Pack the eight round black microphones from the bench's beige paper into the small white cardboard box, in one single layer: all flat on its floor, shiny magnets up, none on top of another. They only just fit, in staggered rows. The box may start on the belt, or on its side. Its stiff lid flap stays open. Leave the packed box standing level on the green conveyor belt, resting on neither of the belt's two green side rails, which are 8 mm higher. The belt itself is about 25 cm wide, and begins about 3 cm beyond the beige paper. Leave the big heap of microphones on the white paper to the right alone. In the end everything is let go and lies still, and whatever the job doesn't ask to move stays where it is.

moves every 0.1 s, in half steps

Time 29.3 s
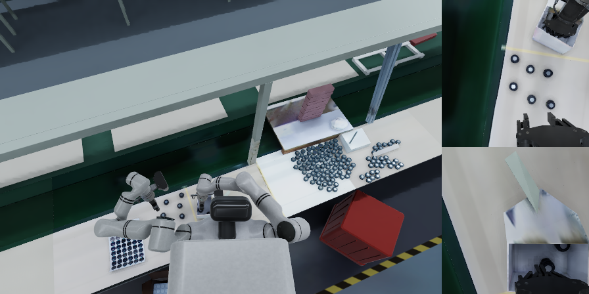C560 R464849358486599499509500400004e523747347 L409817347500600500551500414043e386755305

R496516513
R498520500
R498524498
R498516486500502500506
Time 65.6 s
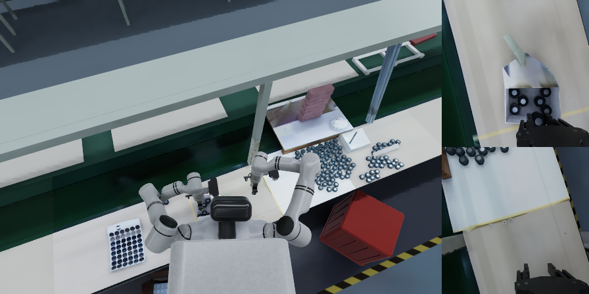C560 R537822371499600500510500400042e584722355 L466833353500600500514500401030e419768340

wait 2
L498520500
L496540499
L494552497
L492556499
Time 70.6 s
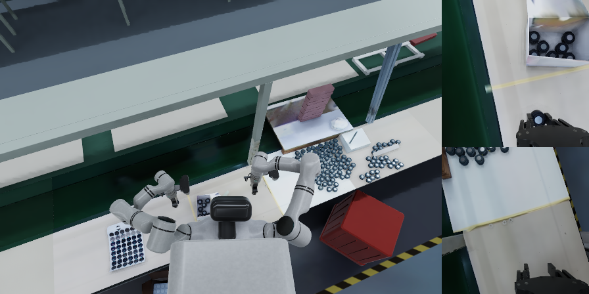C560 R537822371499600500510500400042e584722355 L434840358500600500517500401030e396761323

L634466473
L636468473
L616474478e588530562
L594478480e579520551
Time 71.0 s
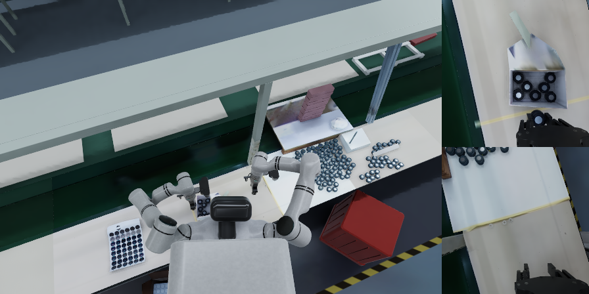C560 R537822371499600500510500400042e584722355 L458835353500600500516500401030e410767335

L557486487
L534492494
L510498497
L504500498
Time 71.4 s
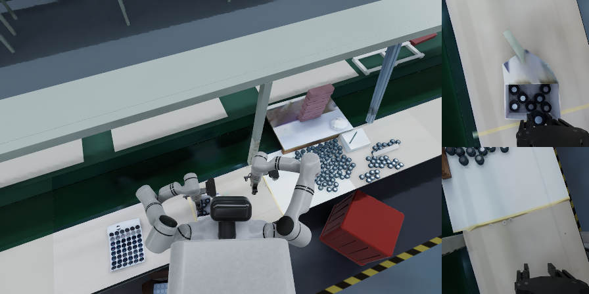C560 R537822371499600500510500400042e584722355 L464833352501600500514500401030e416768338

hold
hold
L520514502
L541528503
L557542505
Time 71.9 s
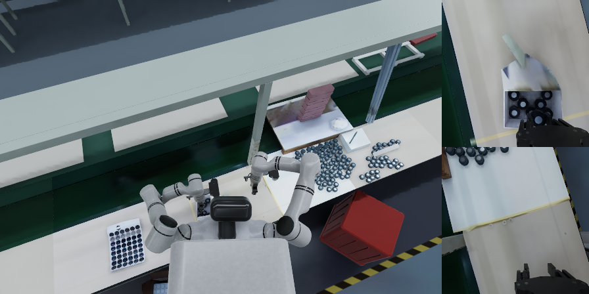C560 R537822371499600500510500400042e584722355 L469837352500600500515500401030e420770339

L557550505
L541554503
L524552499
L508540499
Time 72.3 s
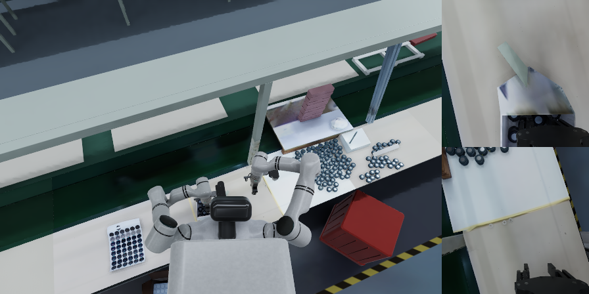C560 R537822371499600500510500400042e584722355 L475847353500600500514500401030e426773338

L504526498
L502514500500500500514
L502506498500500500505
hold
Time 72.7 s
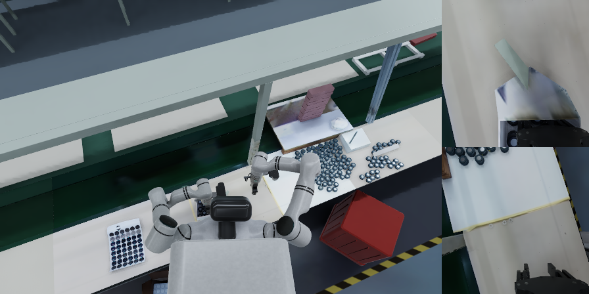C560 R537822371499600500510500400042e584722355 L475850353500600500515500401037e426774337

hold
hold
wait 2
L498472502500500500490
L495442505500500500490
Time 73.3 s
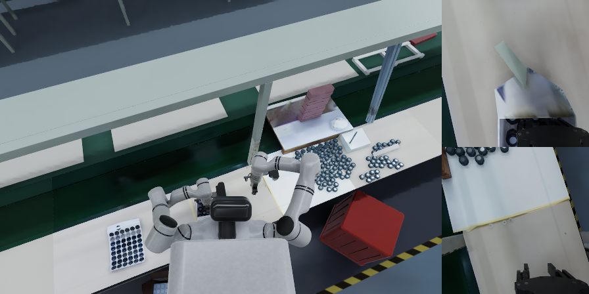C560 R537822371499600500510500400042e584722355 L476846353501600500515500401030e425774338

L492426499501498492494
L489426491500498486500
L479458456498496482500
L473486427500496480500
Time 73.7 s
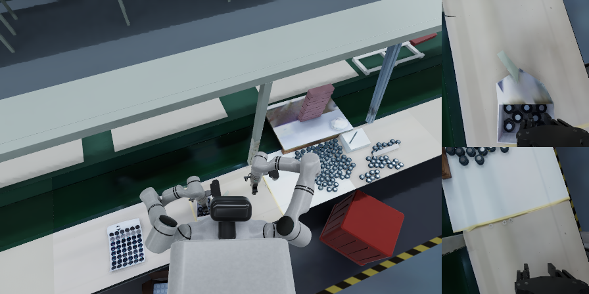C560 R537822371499600500510500400042e584722355 L474835347512599501516499401026e418772335

L475502429498496486500
L482506452499496492500
L492504481
L493502495
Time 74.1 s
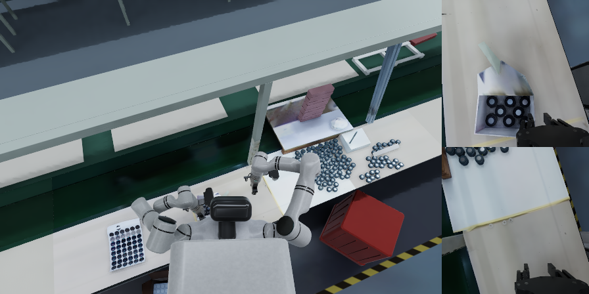C560 R537822371499600500510500400042e584722355 L471835339518598500517497402026e410774326

hold
hold
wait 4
L502514500
L504530500
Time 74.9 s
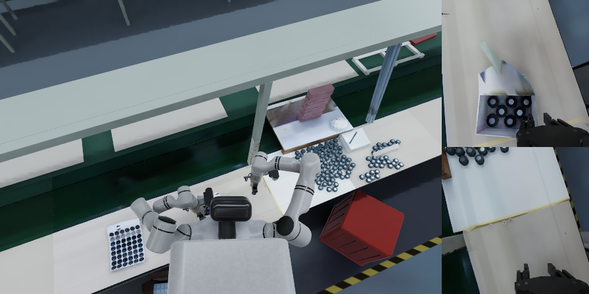C560 R537822371499600500510500400042e584722355 L471837339517598501517498401026e410775325

L506540499
L508542499
L506534499
L504526500
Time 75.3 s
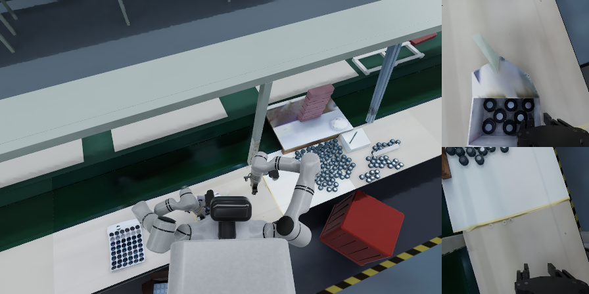C560 R537822371499600500510500400042e584722355 L472845339517598501517498402026e410777322

L504514500500500500473
L502508500500500500473
L502502500500500500484
hold
